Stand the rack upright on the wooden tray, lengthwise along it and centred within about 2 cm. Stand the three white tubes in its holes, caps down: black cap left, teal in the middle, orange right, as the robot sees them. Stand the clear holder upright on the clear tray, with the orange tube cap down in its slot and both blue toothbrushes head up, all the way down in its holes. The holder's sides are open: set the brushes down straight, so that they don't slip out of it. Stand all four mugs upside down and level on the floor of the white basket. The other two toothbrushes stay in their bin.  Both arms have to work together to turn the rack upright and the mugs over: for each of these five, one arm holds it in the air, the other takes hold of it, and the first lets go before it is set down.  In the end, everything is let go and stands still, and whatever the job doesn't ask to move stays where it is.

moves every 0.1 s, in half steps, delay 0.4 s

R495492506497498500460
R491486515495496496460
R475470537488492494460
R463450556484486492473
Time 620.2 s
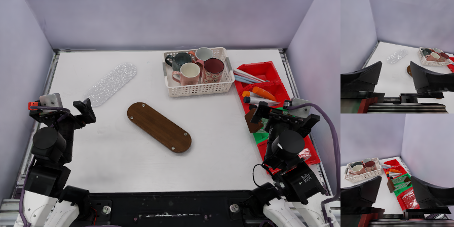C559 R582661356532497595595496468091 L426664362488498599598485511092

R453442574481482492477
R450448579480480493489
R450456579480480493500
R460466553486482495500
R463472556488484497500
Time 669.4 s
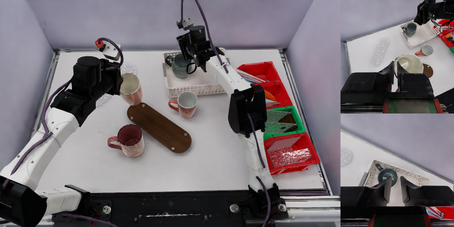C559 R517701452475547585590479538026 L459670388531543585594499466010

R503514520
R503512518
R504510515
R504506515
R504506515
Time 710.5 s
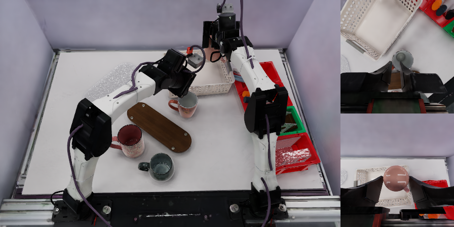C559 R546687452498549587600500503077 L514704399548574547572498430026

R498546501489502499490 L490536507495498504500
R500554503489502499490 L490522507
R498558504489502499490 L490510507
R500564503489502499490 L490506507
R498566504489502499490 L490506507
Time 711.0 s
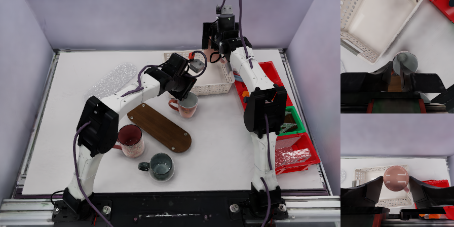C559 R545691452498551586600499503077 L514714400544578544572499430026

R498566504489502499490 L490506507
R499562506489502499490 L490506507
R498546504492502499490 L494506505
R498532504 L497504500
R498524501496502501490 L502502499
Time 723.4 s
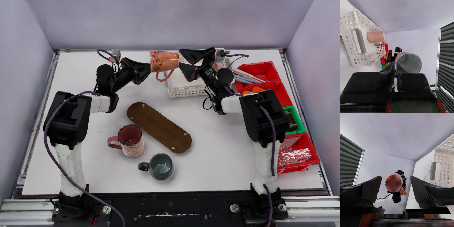C559 R508677422440478577496597524090 L487685417574494567498400493007

R477494480503492500500
R481494482503492500500
R485494484503494500500
R489494486503494500500
R489494486503494500500
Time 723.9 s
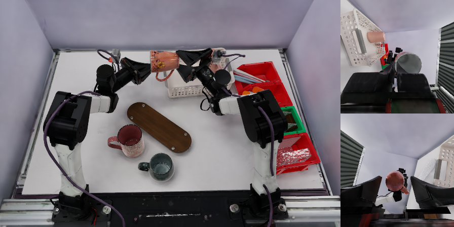C559 R505676420438477575495597525090 L487685417574494567498400493007

R489494486503494500500
R489494486503496500500
R490494487
R493492490
R498490494
R502488499
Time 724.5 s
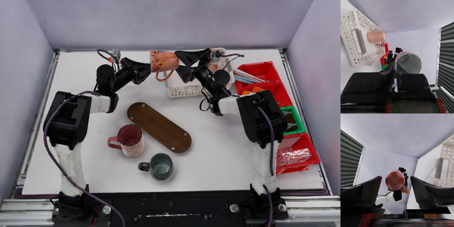C559 R503677419437477574495597525090 L487685417574494567498400493007

R503490500
R503492500
R503492500
R503494500
R503494500
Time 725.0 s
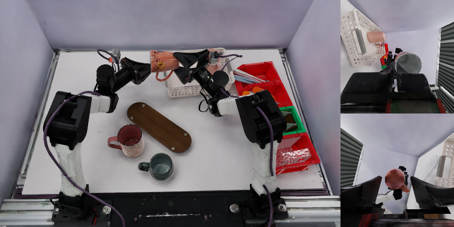C559 R502677418436477573494597525090 L487685417574494567498400493007

R503494500
R503494500
R502494499
R502494499
R503494500
R502494499
R502496499
R502496499
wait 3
R501502502500500500460
R501502502500500500460
R501502502500500500460
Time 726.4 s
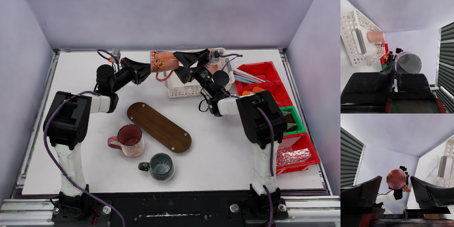C559 R502676417436476573494596526090 L487685417574494567498400493007

R501500502500500500460
R501500502500500500460
R501500502501500502460
hold
hold
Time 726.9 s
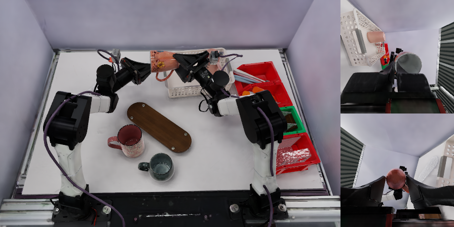C559 R502676417436477573494596526065 L487685417574494567498400493007

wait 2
L500502500500500500530
L500502500500500500530
L499504498498500501527
L499516498494500502500
L498524497490500503500
R502498503 L498524497490500503500
R510496503 L490524493490500503500
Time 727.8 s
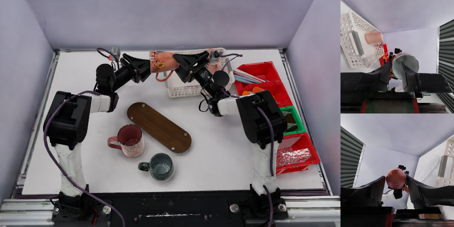C559 R502676417435476572494596526065 L487682418574490567498401488036

R518494504 L481522489491502502500
R525494503 L469518483494502502500
R535494503 L459510483
R535494509503500498490 L460502480500500503500
R529492511505502494490 L467488477504502505500
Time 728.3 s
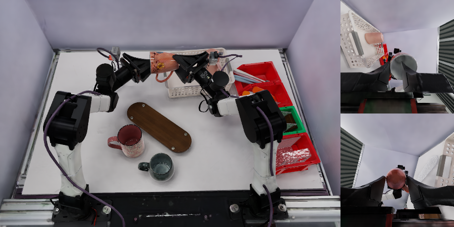C559 R502677417435477572494597525065 L487683418574492567498401490036

R513488520509504485490 L488476474510504510500
R499490531513506477490 L501468472516504518500
R491488547516510465490 L514468469520504530500
R484482561520514457490 L523478465523502540500
R486488567521516451490 L528486458524502547500
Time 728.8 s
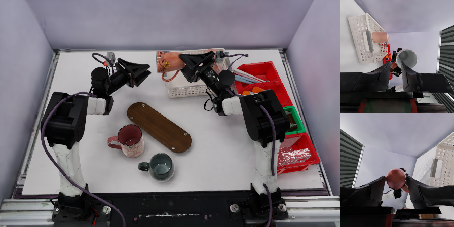C559 R509679420436478574497597526065 L480689416573496569500400495036

R487498568519516445490 L535496453524504555500
R490508566516518442490 L529504452524504557500
R492510565515518441490 L522510453524504560500
R494508558515516441490 L514516449524504560500
R493504553515514441490 L511518446524506560500
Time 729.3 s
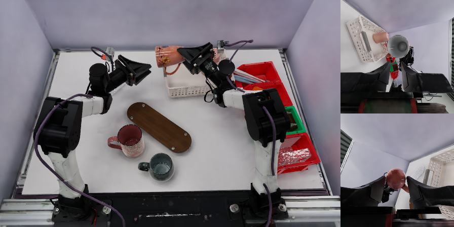C559 R507677427436483575517592535065 L483684412574500567516403483036

R494500545515510438490 L508520441522510559500
R495496539515508438490 L502522440522510559500
R496494531515506438490 L498524436521512560500
R498492527515504438490 L494526434521514560500
R500492520515502438490 L491524429521518560500
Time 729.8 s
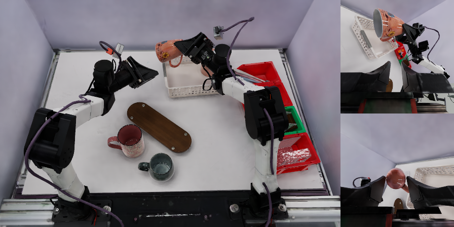C559 R507679438439496580548578540065 L488683404575513565543416467036

R501488517517500437490 L488526429522520559500
R504486512516496435490 L485528425521520557500
R506482508516494435490 L485528421521522557500
R508480501514492436490 L491534413518524557500
R512480496514492436490 L498536406518524557500
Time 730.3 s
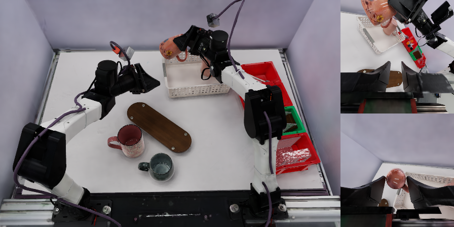C559 R509679445443509582572553544065 L488685394573527562563439453036

R511484491513490442490 L507542401516524551500
R507486490510490447490 L510546399514522547500
R504488489507490454490 L509544410512516541500
R503492490505490461490 L507542414514514537500
R500496490504490466490 L503542415515512536500
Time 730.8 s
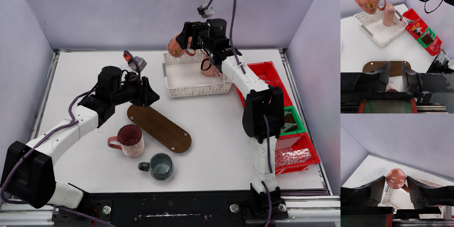C559 R513677447447523581585519550065 L489687378571542556569469435036

R497498490505490471490 L500542412515512536500
R494500492505492476490 L495540411517512535500
R491500495504492482490 L490538412520514535500
R489496496503494488490 L483538422518512534500
R488490497503494490490 L478540436517510532500
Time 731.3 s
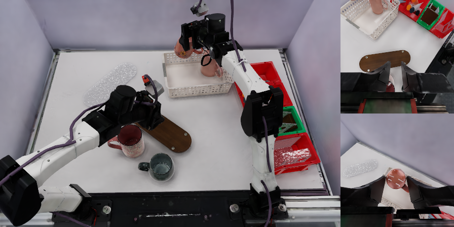C559 R516679446450534580585501553065 L493694360568552551565489425036

R486484498505496494490 L475540451516506531500
R486478498506496495490 L474542460512506529500
R485476497506496495490 L476538468510504525500
R485474497508496497490 L477532477509504521500
R485474497508496497490 L479530483506502518500
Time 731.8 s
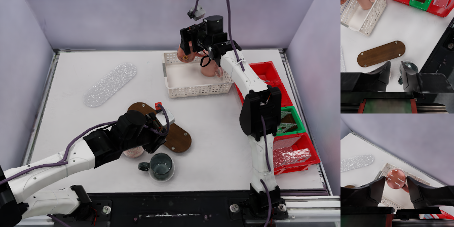C559 R517684446451539578584496555065 L494698345565557550556508418036

R485474497506496498490 L481530485505502516500
R485474497506496498490 L483528485504502515500
R485474497506496498490 L483526485504502515500
R486474495506496498490 L484526489501502514500
R490480497506496498490 L484528492500502513500
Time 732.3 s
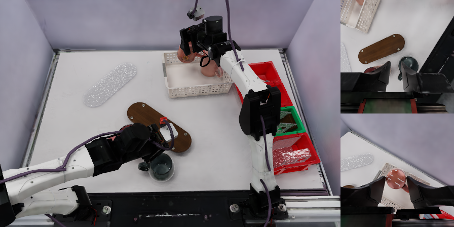C559 R517685446451539578584496555065 L492703340561561550552517416036

R498490497 L486526495499502511500
R504494499 L488524494499502511500
R504496499 L489522496499500508500
R504496499 L489522496499500508500
R504494499 L489520496499500508500
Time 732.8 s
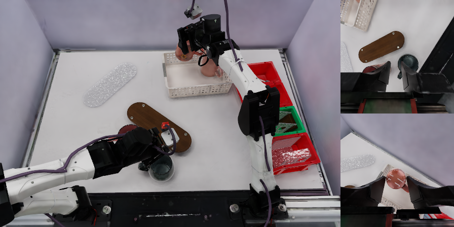C559 R514682446450538578582493556065 L491705339559563550550520416036

R504494499 L491520495499502508500
R503494500 L492518496499502508500
R504494499 L495514496
R503496500 L496508498
R503496500
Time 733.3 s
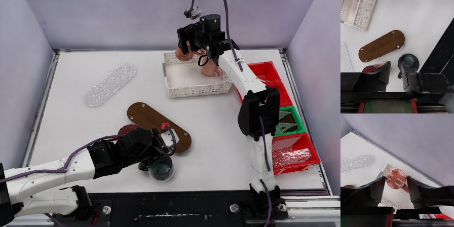C559 R514682446450538578582493557065 L490706339558564551550521416036

R503496500
R503496500
R503496500
R503496500
R502496499
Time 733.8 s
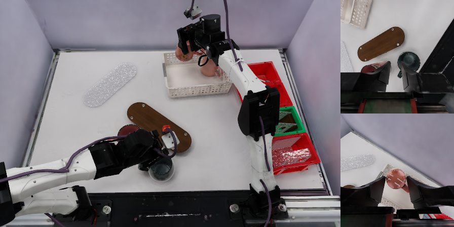C559 R514682446450538578582493557065 L489707338556566550549522416036

R502496499
hold
R502496499
hold
R499496498
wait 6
R502496499497500500490 L501502502500498500490
R503496500 L501504502498498501490
R504494499496502498490 L502514503496498505492
R504490502498502497490 L504524505495500509500
R505490504498502497490 L506540505493500513500
R506496505496502495490 L506546505491500517500
R505512506494502495490 L508546504491500515500
R502526506494500495490 L506542505491498515500
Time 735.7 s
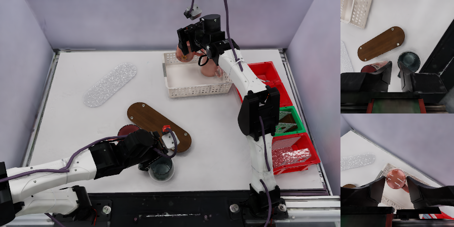C559 R514682445450540577582493557065 L489708338556567550549522415027

R500546510491500495490 L508526507495498509500
R500564513488500494490 L509516505496500505500
R497578515487500493490 L510502507
R496590518484500492490 L512496509
R496606521484500492490 L510494507
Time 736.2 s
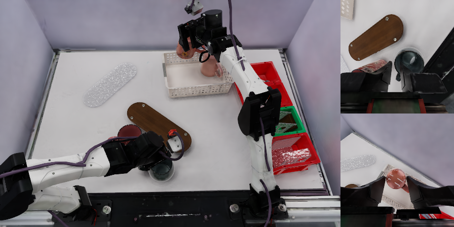C559 R515677445450539578582493556065 L488719338547576545546522414027

R497614522481500492490 L512494506
R496616521481500492490 L512494506
R496620521481500492490 L512494506
R496620521481500492490 L510492507
R496614521484500492490 L509492505
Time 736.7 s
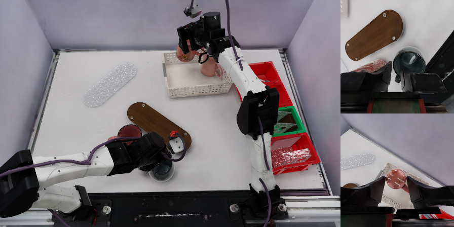C559 R515683445451543576582494557065 L488721337545578544545522414027

R497606520484500492490 L508490504500498497500
R498596517487500493490 L505492504
R499584516488500494490 L502496503
R500578510488500494490
R500574510491500495490
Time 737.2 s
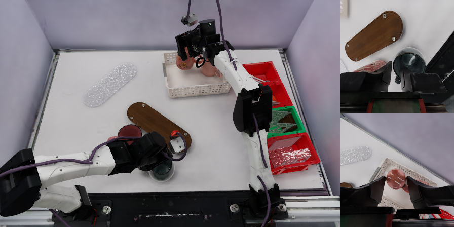C559 R514698447452551572582496557065 L489720338545578544545522414027

R500572510491500495490
R500572510491500495490
R501574512491500495490
R501578512491500495490
R501570512491500495490
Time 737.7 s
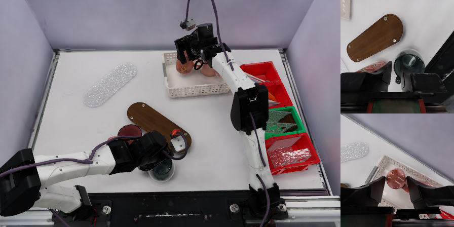C559 R514703448453553571582497557065 L490720338546577544545522414027

R501562512492500496490
R501556512494500495490
R502554509494500495490
R502552509494500495490
R502554509492500496490
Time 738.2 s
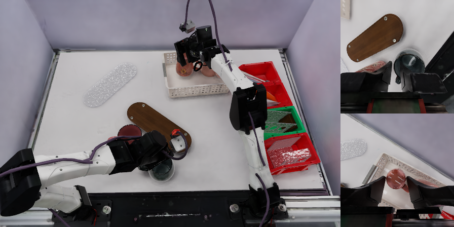C559 R514707449453555569582498557065 L490720338545577544546522414027

R500554507492500496490
R502554506492500496490
R504554502492500496490
R504542499492498496490
R503520498
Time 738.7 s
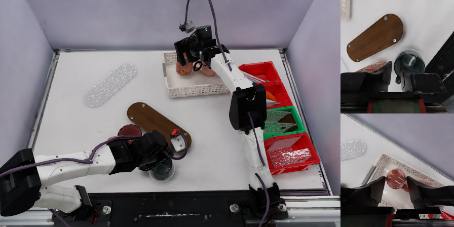C559 R514707450453554570582497557065 L490720339545577544546522414027

R503504498
R502504496
R500504497
R500504497
R500504497
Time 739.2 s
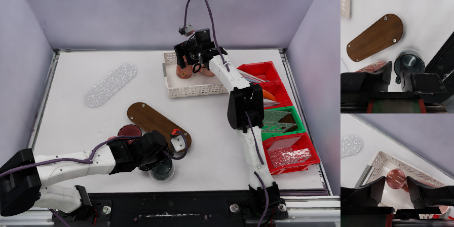C559 R514713450454557568582498557065 L490720339545577544546522414027

R502504499
R502504499
R502504499
R502504499
R502504499
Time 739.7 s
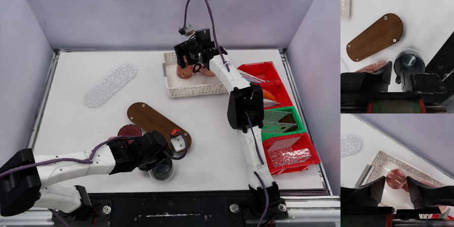C559 R514713450454557568582498557065 L489720338545577544546522414027

R502504499
R502504499
R500504497
R500504497
R500504497
R500504497
hold
R500504497500502500528 L500500500500500500473
R499504498500502500528 L500500500500500500473
R499504498500500500526 L500500500500500500483
R498502497 L499502498500500500493
R498494497 L499502498500500500493
R498488497501500502500 L499502498501500502493
R496468498504500502500 L499492498503500498493
R496452498507500502500 L499482498504500495493
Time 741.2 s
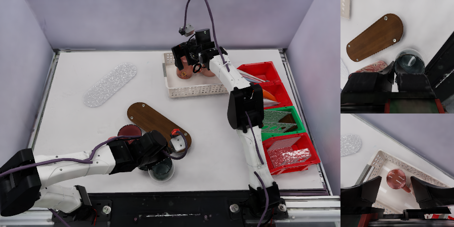C559 R514713450454557568582498557091 L490720338545577544546522414008

R501426494510502507500 L493456498509500485493
R504400489513502510500 L489430496515500476493
R514374472513506520500 L484404492520500464493
R521358461512508529500 L484388492524500456493
R527374454508512540500 L501392504519494450493
R524390456503514550500 L515406513511490449493
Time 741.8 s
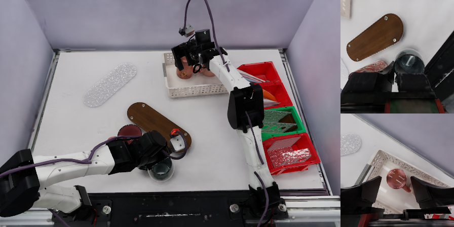C559 R515712449454558568582498557091 L488718338547576545547522414007

R516424468498512557500 L540426530497484450493
R506446478494512560500 L562438541487480447493
R499456486492508562500 L580434552484480439493
R499458486490508563500 L595420561483480432493
R498448481492506565500 L603398572485480425493
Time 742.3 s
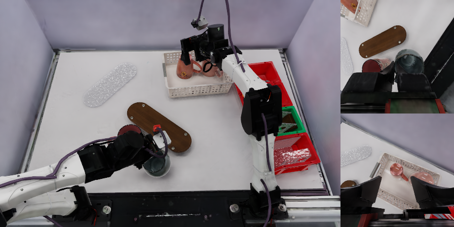C559 R522695441452547574586511549091 L485705338558562553555518418007

R495442486496502551500 L592390558496486432493
R495434484499502551500 L592388560496486432493
R497432477497500552500 L588390561495488431493
R504440466492500559500 L591394576490484427493
R507440460489498561500 L588392589488484426493
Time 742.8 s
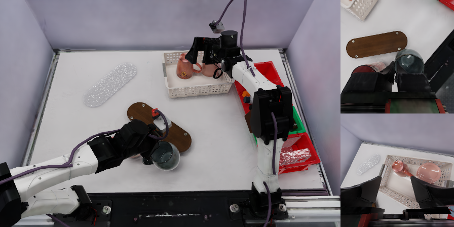C559 R525695438445538574582542539091 L493706346560561552570493429007

R505442474494498548500 L576392565497490437493
R506442468494496548500 L576386565499492433493
R504440459493494550500 L574382570498492431493
R510444444490492556500 L577384587493490425493
R504448456493492543500 L565390574500492437493
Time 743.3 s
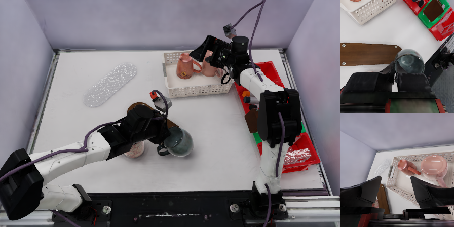C559 R528691434440527575568566531091 L502704356565555553575468442007

R510442454493490543500 L559388576500494434493
R513442447491488547500 L557384575500494432493
R518448425485486552500 L555382594497494427493
R510454441489488541500 L547386577504496436493
R511452439489486541500 L541384577504498436493
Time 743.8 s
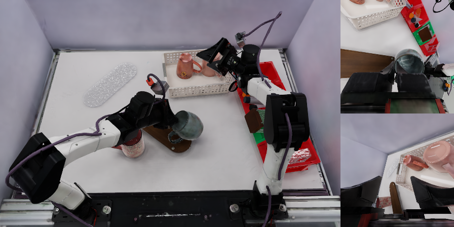C559 R532686428435517574550583525091 L508702367569548555572446457007

R512450430487484543500 L537384578503500432493
R517456411481482547500 L535384592500500427493
R510460427486482538500 L527390578505500438493
R502458440490484530500 L520392568506500442493
R489462453494486525500 L520388553511504446493
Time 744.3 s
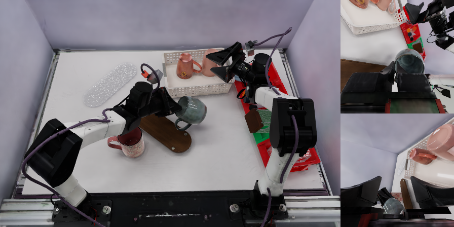C559 R537683418430507571526595517091 L512700381573539556561426472007

R483472452491486522500 L521386554513506445493
R485478461493488518500 L517390548516506452493
R476478473497490512500 L513396540517506459493
R470482480499492508500 L513396530519508463493
R465484484499492506500 L515396526520508464493
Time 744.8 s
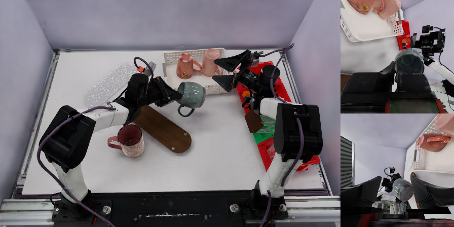C559 R540679408426499567507599509091 L512699394576530558545412487007

R463486485498494504500 L514400525522508466493
R467488487498494504500 L511404521522506470493
R470488490 L513404517525506473493
R471490495 L514402515526508475493
R472492496 L514400512527508476493
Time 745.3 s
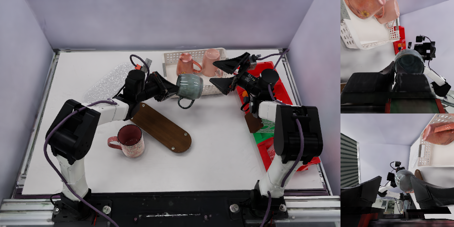C559 R537678405423497564502600507091 L511699400578525558535407493007

R479492499 L514402512526508478493
R486492498 L513404510527506479493
R489492499 L515406509527506479493
R490492497 L515408509527506482493
R490492497 L513410507527506482493
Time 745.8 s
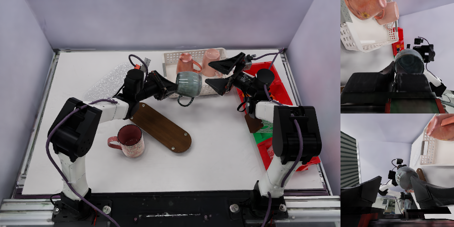C559 R533677404422497563501600507091 L511698401578523558532405494007

R490494497 L513414507527506482493
R493496498 L508430504522504486493
L504448502517502489493
L500466500512500493493
L498476501508500497493
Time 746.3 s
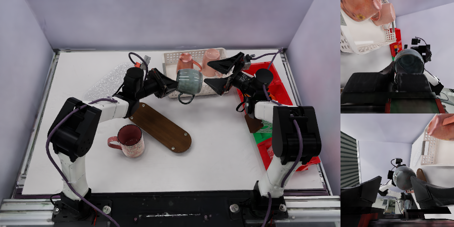C559 R532676403422496563501600507091 L512693402580517558527404490007

L498484501
L497490500
L497492500
L497492500
L497492500
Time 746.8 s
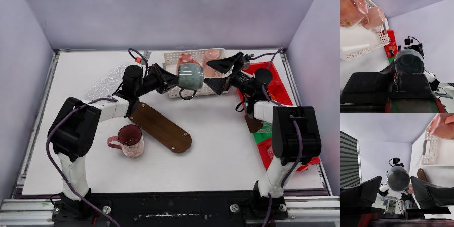C559 R531676403422496563500600507091 L513688402582509557523404483007

L497492500
L497494500
hold
L500504500
L501510502
L501510502
L501510502
